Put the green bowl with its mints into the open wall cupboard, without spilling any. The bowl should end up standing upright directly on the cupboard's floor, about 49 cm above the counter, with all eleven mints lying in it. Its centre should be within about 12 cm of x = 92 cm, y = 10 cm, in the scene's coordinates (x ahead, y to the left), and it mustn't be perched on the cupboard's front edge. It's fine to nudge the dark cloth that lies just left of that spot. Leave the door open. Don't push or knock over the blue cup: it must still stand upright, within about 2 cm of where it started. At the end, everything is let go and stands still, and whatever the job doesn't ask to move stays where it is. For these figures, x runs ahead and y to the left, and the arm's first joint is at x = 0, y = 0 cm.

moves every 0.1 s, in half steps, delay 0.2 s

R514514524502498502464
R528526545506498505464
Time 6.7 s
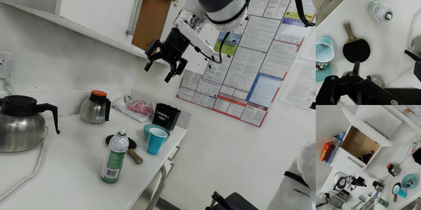C513 R499512389475596508413481455088e614443313

R538536564507496507467
R545542575511494509476
R548542579511492509485
R550542577513492511494
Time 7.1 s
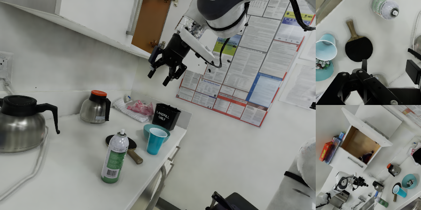C513 R502515394473596509413480455062e614443314

R538530558511494509500
R538530558511494511500
R538532560513492513500
R543536569513492513500
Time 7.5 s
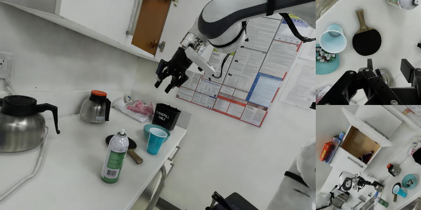C513 R509522405470594513415480451052e615443315

R537530556511494511500
R536530558511494511500
R536532562513492513500
R541538572515490514500
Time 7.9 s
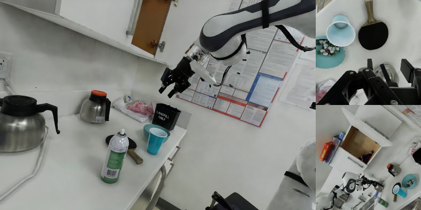C513 R515527414465592517418479448052e616443317

R532532560513492511500
R530534559513492511500
R528536559515492514500
R531540568515490516500
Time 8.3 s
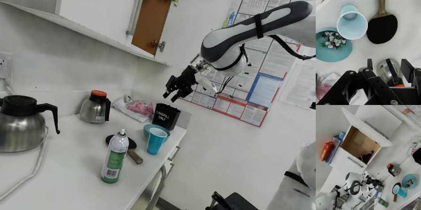C513 R521532424460589522420478444052e616442320

R527534555513492511500
R528534559513492511500
R526536563515490512500
R531540571517490514500
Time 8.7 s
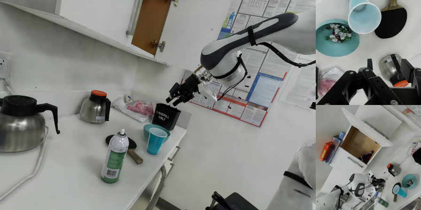C513 R527538432454585525424477440052e616442325

R526534559515492510500
R526534565515494510500
R523532571517492510500
R528536583519492512500
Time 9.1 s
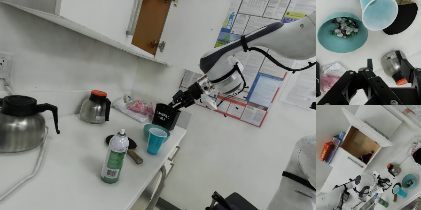C513 R532544440448581527428475435052e615442332

R523528575517494508500
R522532579518494506500
R518534580517492508500
R521540587517490510500
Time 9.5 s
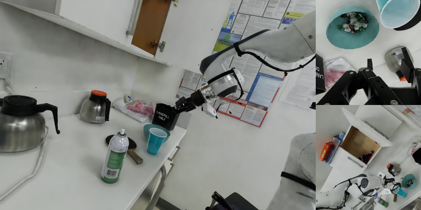C513 R537550449442575531431475432052e611443339

R518532576516492506500
R518536580516492506500
R518540584516492506500
R525548591517492508500
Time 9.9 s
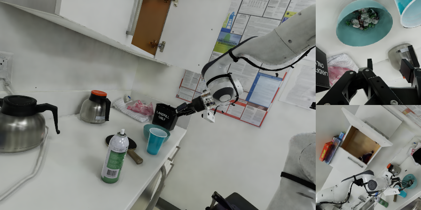C513 R541556457437570533435476428052e602444345

R524542581514496505500
R524550581514496503500
R518552580514496503500
R516554582514494505500
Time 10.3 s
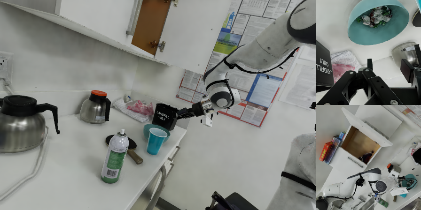C513 R544563465433566535438477425052e592448352

R514550576512496503500
R507548565510496503500
R497544554508498501500
R489536545508498501500
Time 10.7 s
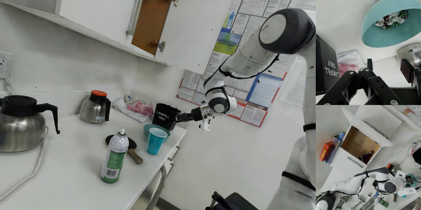C513 R547570474431563536440478423052e584453361

R490530539508498501500
R490522535506498503500
R495516532506498503500
R497514530506500503500
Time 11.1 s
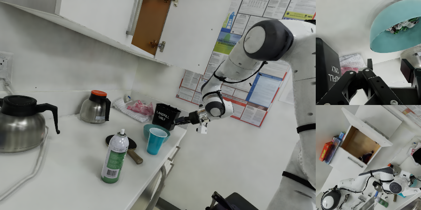C513 R546577478431562536441479422052e578459366

R497512530506500503500
R495512528506500503500
R495508526506500503500
R496504522506500503500
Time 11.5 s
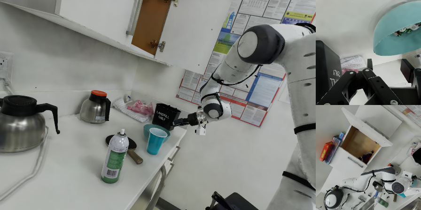C513 R546580479430562536441479422052e576461369

R496500520506498503500
R496496518506498503500
R498494518506500503500
R498494518506500503500
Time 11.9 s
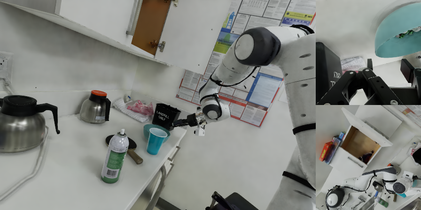C513 R546581480430562536441480422052e576462370

R499494514
R499498510
R500500504
hold
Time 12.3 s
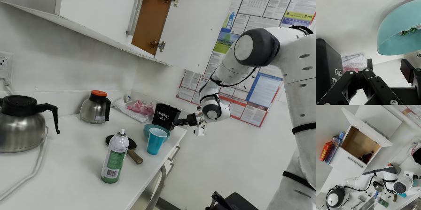C513 R546581482430561537442481421052e576463371

hold
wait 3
R483520510
R470538519
R461552524
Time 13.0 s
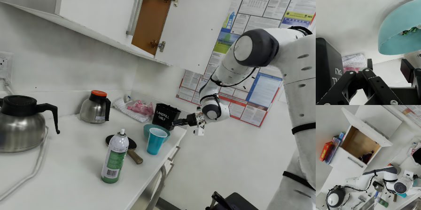C513 R545581483429560538442481421052e575464372

R467552525
R473548523
R479538524
R482530522
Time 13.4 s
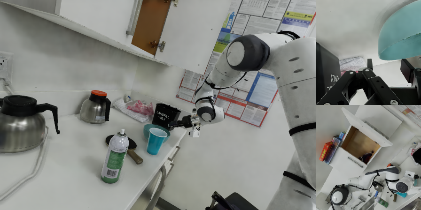C513 R540587485429560537442481421052e572468374

R486524519
R488520515
R489516513
R489514513
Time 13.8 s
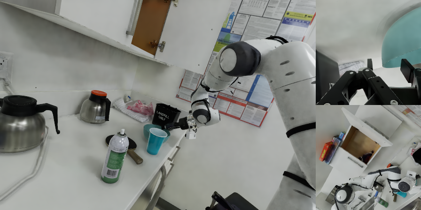C513 R537591487429560537442481421052e569472377

R489514513
R493512511
R495510510
R499506508
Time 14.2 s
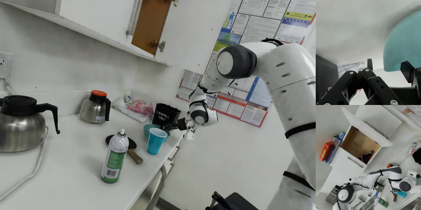C513 R535593488429560537442481421052e568474378

R499502506
R502500504
hold
hold
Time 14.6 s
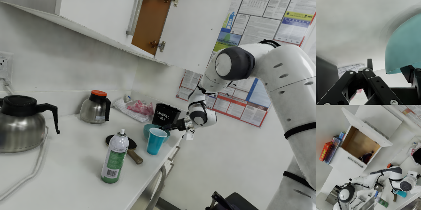C513 R535595489429560537442481421052e568475379

hold
hold
hold
R500500500500500500460
R500500500500500500460
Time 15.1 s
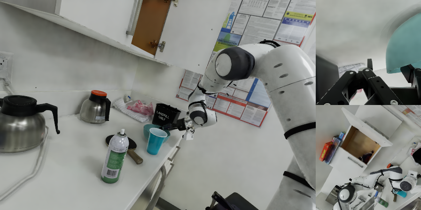C513 R535594489429560537442481421052e568475379

R500500500500500500460
R500500500500500500461
R500500500500500500470
R500500500500500500479
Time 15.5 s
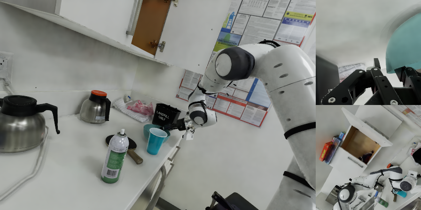C513 R535594489429560537442481421026e568475379

R500500500500500500488
R500500500500500500495
R499474506500500500495
R497446512500500500495
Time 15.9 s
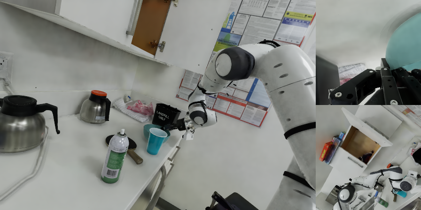C513 R535594489429560537442481421006e568475379

R490404515
R486368515
R481338506
R476324496
R471324485496504500495
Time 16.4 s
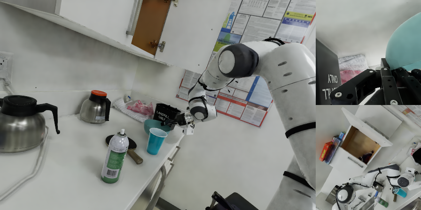C513 R533582494429559538443482420006e571470376

R468330477494506499495
R467336471494506499495
R467340469494506499495
R469342467494508499495
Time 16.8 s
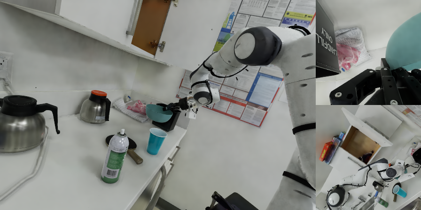C513 R528560495430559539442483421006e575462369

R469342469494508501495
R469344469496508502495
R469344469496508502495
R471346469494508501495
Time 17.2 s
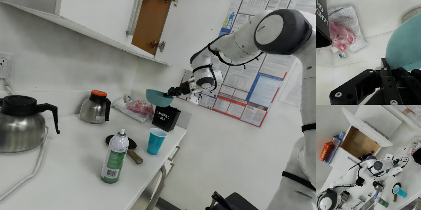C513 R522536494431560541440483422006e581454360

R471348469494508501495
R471350469494508501495
R471352471496506502495
R473352471496506502495
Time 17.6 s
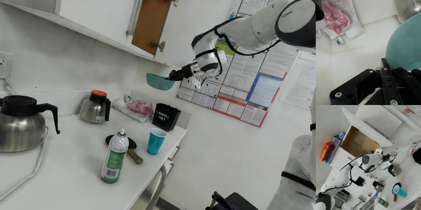C513 R517512492432560543437483424006e588449353

R475354473494506501495
R476354475494506501495
R478356476492506501495
R482366476492504501495
